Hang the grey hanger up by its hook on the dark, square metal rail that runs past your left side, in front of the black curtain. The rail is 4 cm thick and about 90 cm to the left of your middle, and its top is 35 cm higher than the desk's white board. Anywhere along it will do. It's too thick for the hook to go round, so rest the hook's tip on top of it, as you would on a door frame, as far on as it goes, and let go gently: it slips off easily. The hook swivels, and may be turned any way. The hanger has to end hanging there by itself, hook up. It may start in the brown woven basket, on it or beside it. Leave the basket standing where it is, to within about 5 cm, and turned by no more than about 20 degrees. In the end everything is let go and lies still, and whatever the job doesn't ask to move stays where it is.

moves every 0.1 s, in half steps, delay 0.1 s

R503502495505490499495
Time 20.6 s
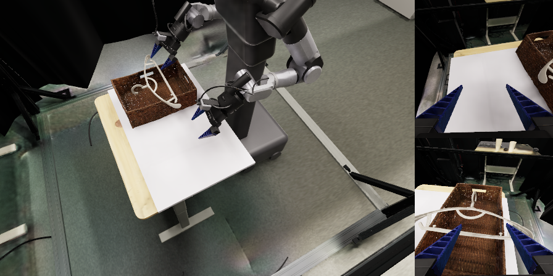C558 R434715497433557453441497581104e534672566 L488719399424560474468501595103e600673444

R508502491509480496495
R507500488513470498491e431488560
R508500486515466497493e420484563
R511504485516464496489
R510504483516464496492
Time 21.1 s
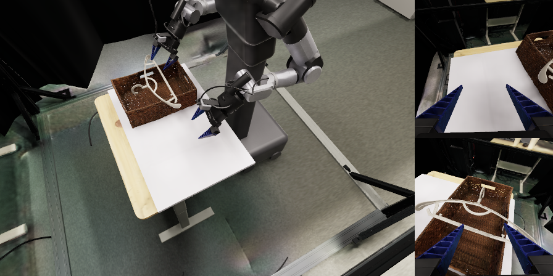C558 R437716494449565444422492562091e521669576 L488719399424560474468501595103e600673444

R509506484516464496490
R509504484515464497493
R510504487516464496490
R510506487516464496493
R507504488515466497489
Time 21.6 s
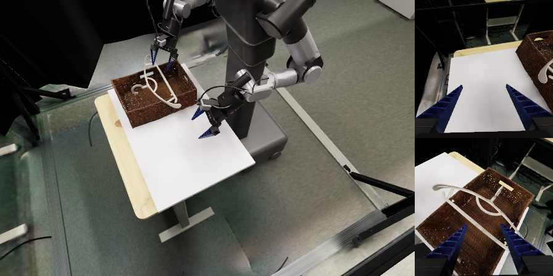C558 R441717490471575441406489532076e501664581 L488719399424560474468501595103e600673444

R510506487516466496492
R508504486516464496490
R508504486516464496493
R508504486516466496490
R508506486516466496493
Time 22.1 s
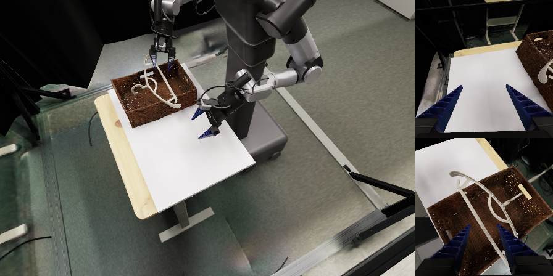C558 R444718487493584446400491500061e483660577 L488719399424560474468501595103e600673444

R508506486516464496489
R508504486516464496492
R507502488514468496489
R506504490511474497493
R506504490511478497500
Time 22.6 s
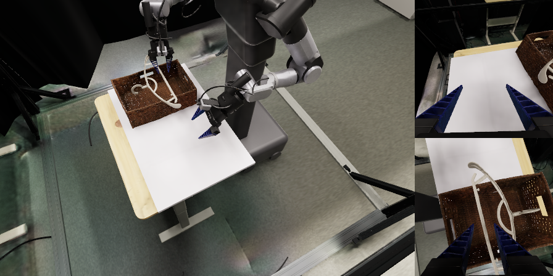C558 R446719484510590458405497470045e470657568 L488719399424560474468501595103e600673444

R508502491511478497493
R509502489511476497493
R508504491509476496500
R504502493505486499500
hold
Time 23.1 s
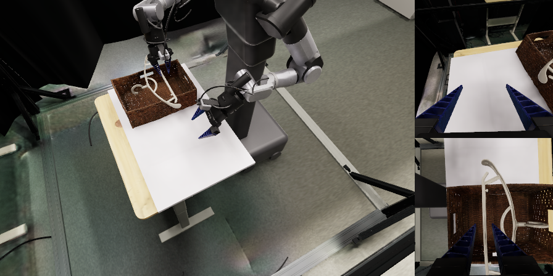C558 R448720482519593468412502453038e465656561 L488719399424560474468501595103e600673444

hold
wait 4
R503522490
R507542483
R511544485501500498500
R509536492
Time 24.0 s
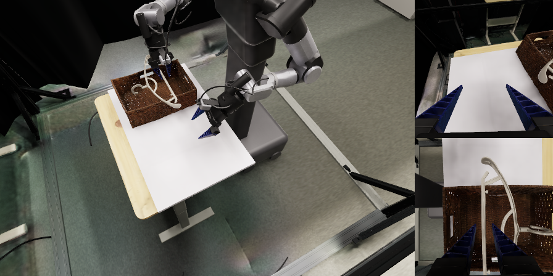C558 R449726480519593469412502453038e465658558 L488719399424560474468501595103e600673444

R507530492
R505518496
R504514498e494494499
R502516497e493492500
R501516498
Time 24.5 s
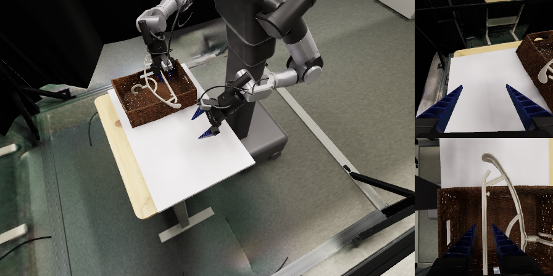C558 R450731478520593469412502453038e466659556 L488719399424560474468501595103e600673444

R501514498
R500512496
R502512497
R502512497
R501508498500500500461
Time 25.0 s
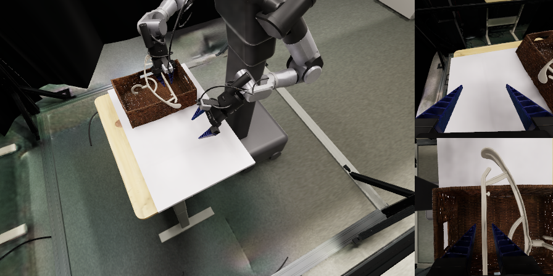C558 R451734477519593469412502453038e466659555 L488719399424560474468501595103e600673444

R500504500501500498461e495494501
R500502500500500500475e494492503
R496500502500502500488
R498500503500500500488
R498500503500500500488
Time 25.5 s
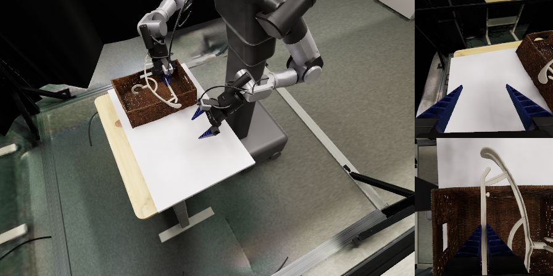C558 R451734477520593469412503453013e465659555 L488719399424560474468501595103e600673444

hold
hold
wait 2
R500474500 L492502486508494498495
R500446500 L484506475517490494495
R506432482497494505490 L474498462521486491490e458522429
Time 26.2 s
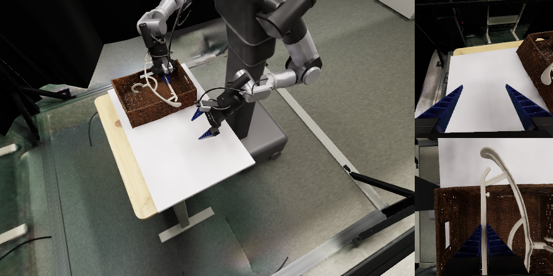C558 R451730478520593469412504454013e464658555 L487720397426563475465496594099e596675440

R512438470497488510490 L472494456524484491493e451518412
R523456456497482512490 L469482457521486491490
R530472448497478517490 L471476462523486492493
R538482441497476517490 L472468465523484492490e441504427
R537484443497476517490 L475464467523484492493e442496425
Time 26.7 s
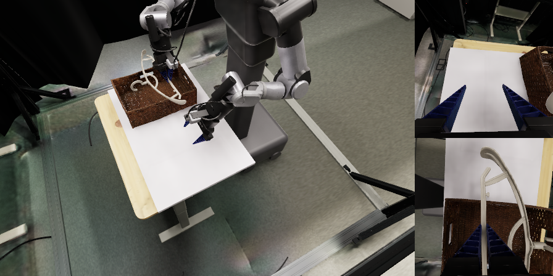C558 R456720467513594470419493441013e461656549 L480716389436574481451479584084e582679424

R537484440497474517490 L478456471521486491490
R537486440497474517490 L482452476521486491493
R537486440496474519490 L481446480521486491490
R537486443496474519490 L484444484523484492493
R538486441497476517490 L486440492522484494490
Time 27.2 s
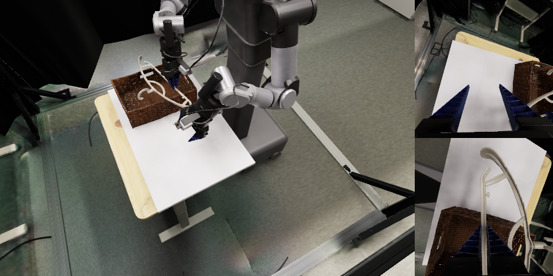C558 R465717453505595470436480426013e460657536 L476704384444582490438467571068e567676409

R537486440497476517490 L492438498523486492493e459462435
R536488442497474517490 L495436504523486492490e466454430
R534488446497474517490 L501438503521486491493
R535488444496476519490 L500438512523486492490
R535488444496476519490 L500436512521484491493e497428420
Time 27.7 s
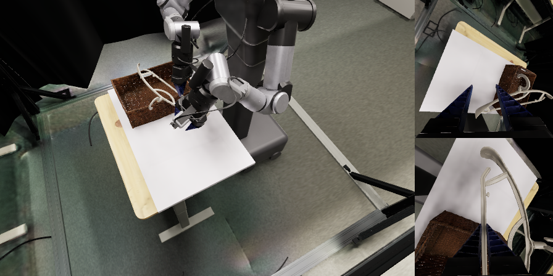C558 R473714438497594467457469415013e461656522 L476689386451587502427458553053e557667396

R522492466498484511490e497480461 L502464504510492494500e511444441
R517494471499488509490e495476465 L502470508510494494493
R514494467500486512490 L505468515516492493493
R524492463498484511490 L500460512514492496500e496458467
R512494479498492508490 L502478504506494497500e509464473
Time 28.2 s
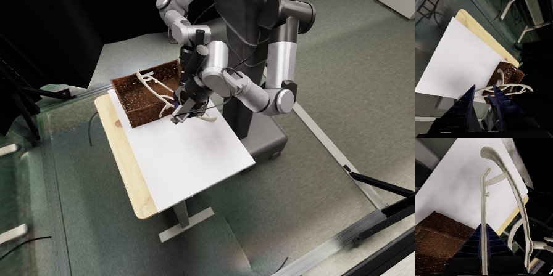C558 R479712430492594466473465411013e462652513 L476679389455589509420456541043e556656385

R510496483499494506490 L501484505504496498494
R511496481499492506490e497478477 L502484508506496497494
R512494479499492506490e495476476 L500482507508496498500e507468479
R506494485500494504490 L501484505505496499500e518460473
R508496486500494504490 L503490502504496498500
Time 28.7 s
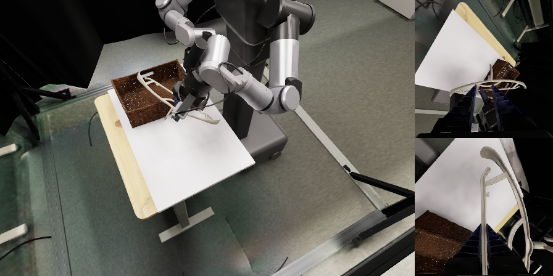C558 R481711426490593464479463410013e462649508 L477675391457589512418455536037e558649380

R507498488500494504490 L501490505504498498500
R507498488500494504490 L502488504504498498500e510468483
R507496488498494503490 L501488503504496498500e516460479
R506496490e496482486 L502494501
R506498494e494482490 L501498503
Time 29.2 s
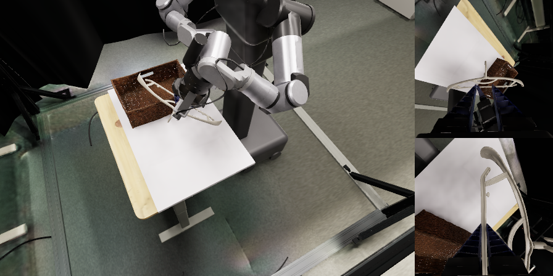C558 R483711423489592463484462409013e463648505 L477672392458590514416456532037e560642376

Le506490494
Le506490494
hold
hold
hold
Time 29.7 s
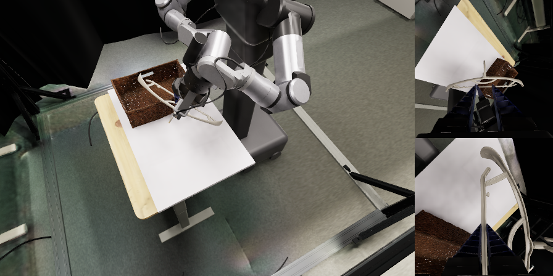C558 R483711423489592463484462409013e462646505 L477672392458590514416456532037e561642376

L491520504500502504500
L483536509498502508500
L488542514499502506500e527506502
L491532511499502506500e524496498
L495528504498502503500
L498518503
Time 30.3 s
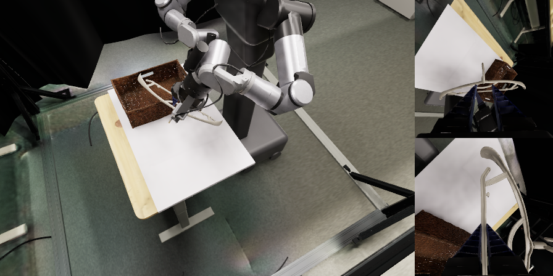C558 R483711423489592463484462409013e462646505 L474680394453587513420451534037e564643376

L495512504
L494512503
L494514503
L493512500
L493512500
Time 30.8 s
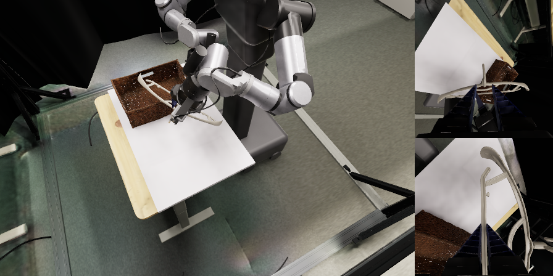C558 R483711423489592463484462409013e462646505 L473683395453587513420451535037e564645377

L493512500
L495510501
L497506501499500502463
L498502499499500502463
L500500500500500500478
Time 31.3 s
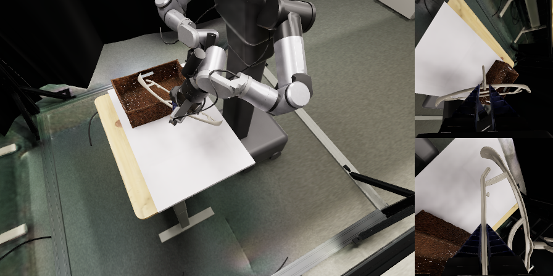C558 R483711423489592463484462409013e462646505 L472685395452587513420451535006e564646378

hold
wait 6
R500500500502500501526
R500500500502500501526
R500500500500500500521
hold
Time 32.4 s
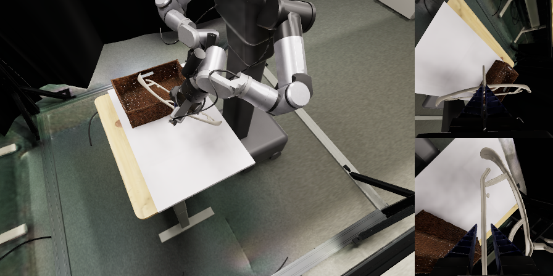C558 R483711423489592463484462409037e462646504 L471685395452587513420451535006e564646378

hold
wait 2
R503472511
R506446522
R508430523 L519500479493494496496
R508432523 L538500455487488495496
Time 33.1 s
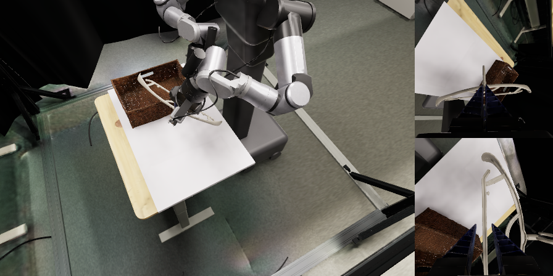C558 R484702427489593464484462409037e460643505 L473685394453588511419452534006e566645377

R505456512e480458498 L547500446484488495496
R501480503e484460495 L548500449485488494496
R497496501 L546498448483488493496
L547498446483488493496
L549500447485486494496
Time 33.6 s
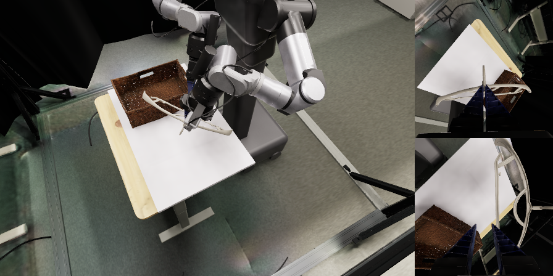C558 R484697428489592463484462409037e457637505 L485684379458590493413462530006e574640376

Re493480496 L549500447485486494496e541468496
Re493476496 L548498449483488493496e539466497
L546498448483488493496
L546500448485488494496
L549500447485486494496
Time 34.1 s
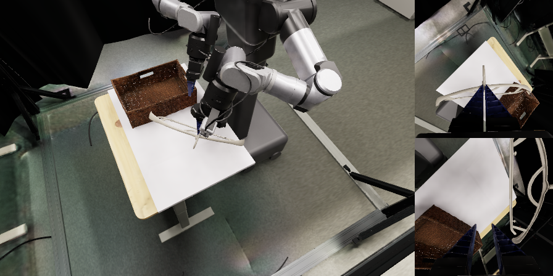C558 R484697428488592463484462409037e456634504 L496684365465590475408471524006e583634376

L549500447485486494496
Re495480497 L548498449483488493496
Re495480497 L549498447483488493496e530474504
L548498449485488494496e529474505
L549500447485486494496
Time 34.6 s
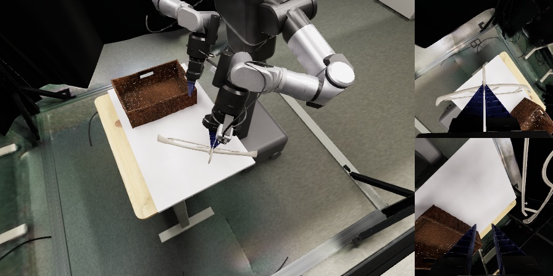C558 R484697428489592463484462409037e456632504 L509683351474587459404479516006e590630377

L548500449485486494496
L548500449483488493496
L549498447483488493496
L549500447485486494496
L549500447485486494496
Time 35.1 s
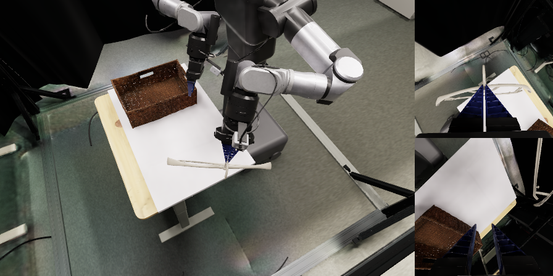C558 R485697428489592463484462409037e456632504 L521683337484581444401486507006e596627379

L549500447486486492496
L549500447485486494496e513488505
L550500446485486494496
Re497488498 L550500448486486492496
Re497488498 L549498447485486494496
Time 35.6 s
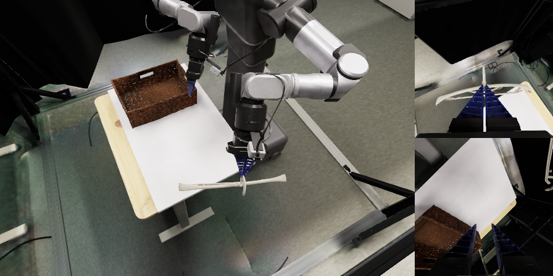C558 R485697428489592463484462409037e456632504 L533682324496573432400492496006e599626380

L550500448483486493496
L550504448486486492496
L550504448486486492496
L551500447485486494496
L550502448485486494496
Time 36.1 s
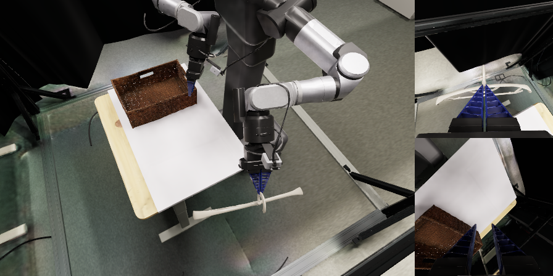C558 R484697428489592463484462409037e456631504 L545681310509562422401496485006e600626381

L550502448485486494496
L549502450486486492496
L548500449486486492496e493522500
L547500446485486494496e492526502
L548502449485486494496
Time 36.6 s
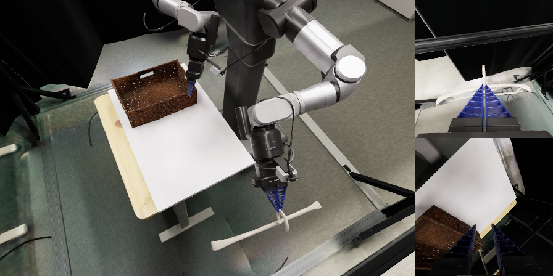C558 R485697428489592463484462409037e456630504 L557680296523550416404499473006e598629381

L550502448485486494496
L548502449485486494496
L550502448485486494496
L529502470493492496496
L527502474493492496496
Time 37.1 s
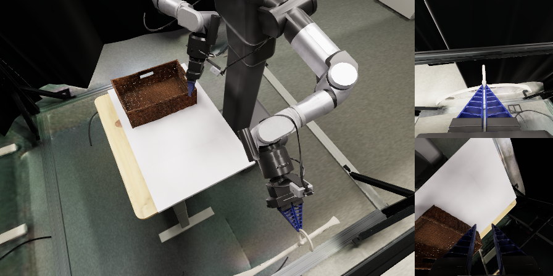C558 R485697428489592463484462409037e456630504 L567680285534539414407500464006e595632380

L527500469490492497496
L531504470491492495496
L517502482495496497496
L512502486497496498496
Re498490499 L513502485497496498496
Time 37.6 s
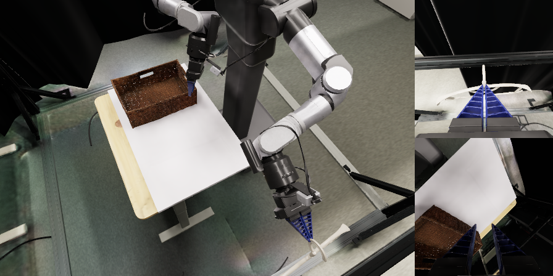C558 R485697428489592463484462409037e455630504 L573679278540531414409500458006e592635379

Re498488499 L515502486497496498496
L514502487497496498496
L510502490
L509502492498498499496
L508502491496498500496e492516502
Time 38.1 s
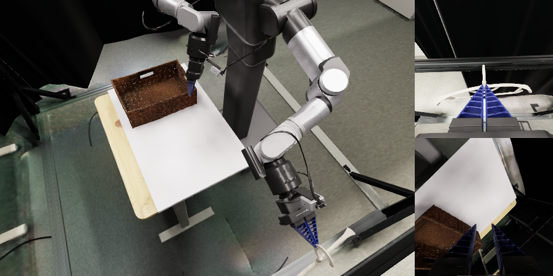C558 R485697428489592463484462409037e455629504 L577679275542528414410500456006e590636379

L508504491496496500496e490516501
L508504493
L503500495
hold
hold
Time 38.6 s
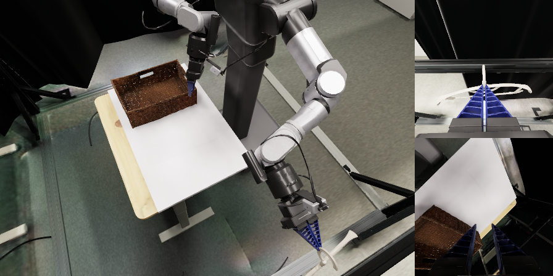C558 R485697428489592463484462409037e455629503 L578679273544527414411499454006e589638379

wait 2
L502500497
L504498493
L504498493
L504496493
L505496491501500498496
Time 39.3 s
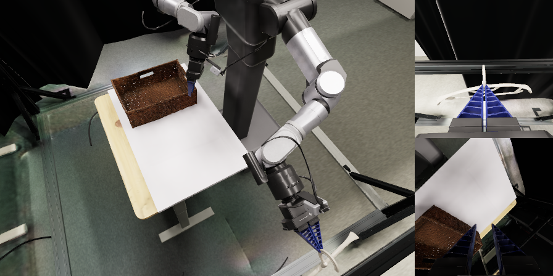C558 R485697428489592463484462409037e455629503 L578679272544527414411499454006e588638379

L506494490
L507496488
L507498488
L506498490
L506498490
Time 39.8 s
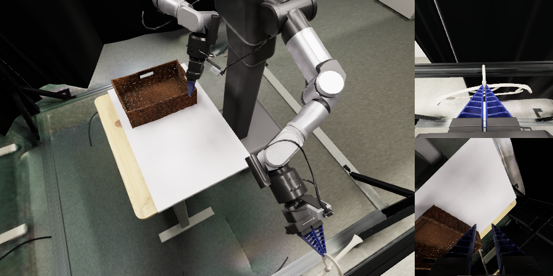C558 R485697428489592463484462409037e455629503 L580678269544527414411500454006e587637378

L507500488
L507502488
L504502493
L503502495
L504502493
